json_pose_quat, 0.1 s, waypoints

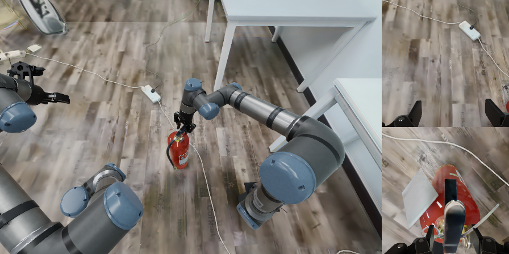R 351 -14 470, -18 18 -97, -70 -72 0, 54. L 374 512 715, 47 1 -88, 0 -100 -1, 87. Camera -105 -12 1277, 51 -6 -86, -6 -100 3
{"right": {"position": [0.351, -0.014, 0.470], "rotation": [0.048, -0.919, 0.373, 0.118], "gripper": 0.054}, "left": {"position": [0.374, 0.512, 0.715], "rotation": [0.006, -0.970, 0.002, -0.244], "gripper": 0.087}}

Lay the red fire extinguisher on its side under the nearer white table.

{"right": {"position": [0.350, -0.012, 0.461], "rotation": [0.050, -0.917, 0.377, 0.120], "gripper": 0.014}}
